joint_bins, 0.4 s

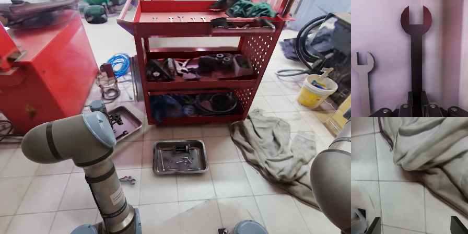R joints -143 -99 -87 -103 103 -56, 223 -717 271, 0 38 -93, 0 -93 -38, 88. L joints -70 -115 -107 -48 90 69, 582 369 19, -1 0 -100, -76 -65 0, 14. Camera -106 -15 959, 69 -3 -73, -3 -100 1

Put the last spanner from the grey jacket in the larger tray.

128 128 128 128 128 128 255 128 128 128 128 128 128 84
